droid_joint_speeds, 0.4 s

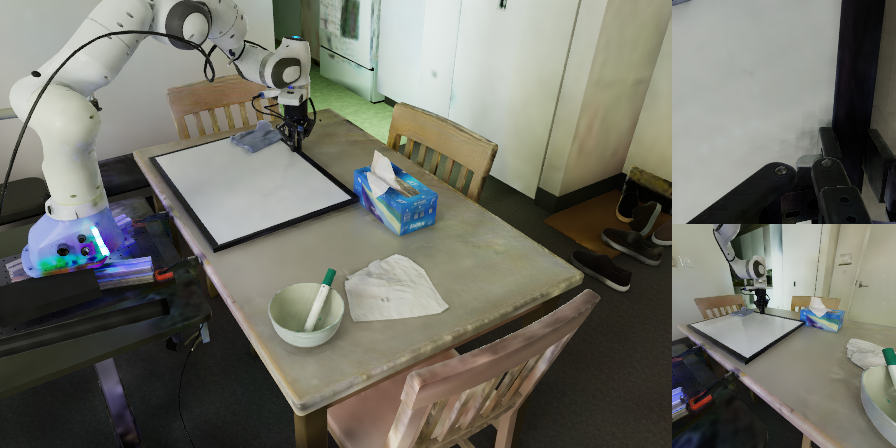R joints 17 52 5 -82 -3 132 108, 671 250 40, -3 2 -100, 100 3 -3, 20. Camera -48 -1231 822, 42 72 -55, 86 -51 0

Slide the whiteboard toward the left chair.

[-0.01, -0.01, -0.01, -0.09, -0.01, 0.12, -0.06, 1.00]
